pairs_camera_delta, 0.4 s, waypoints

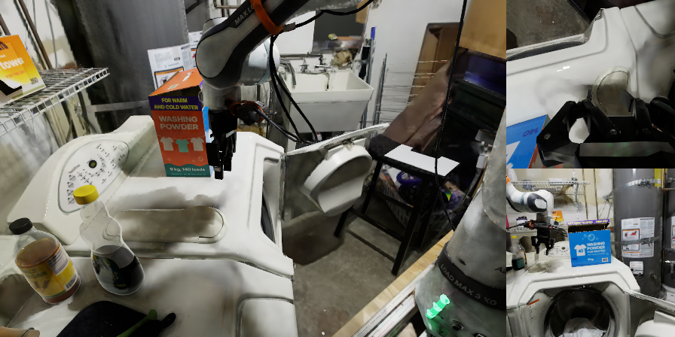R -76 9 680, -2 93 37, -28 35 -89, 51. Camera 505, -2 -84 -54

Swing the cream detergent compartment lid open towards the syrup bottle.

position x=-52 y=+46 z=+32 rotation rx=-2.4 ry=-13.3 rz=+0.8 grip=-1
